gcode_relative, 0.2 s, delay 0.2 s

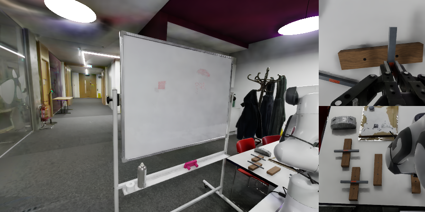R 458 91 66, 1 0 -100, -99 13 -1, 11. Camera -859 -121 665, 49 86 -13, 87 -49 4

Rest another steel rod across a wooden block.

G91 G1 X-0.1 Y0.4 Z-4.8 A0.0 B0.0 C0.0 S0.0
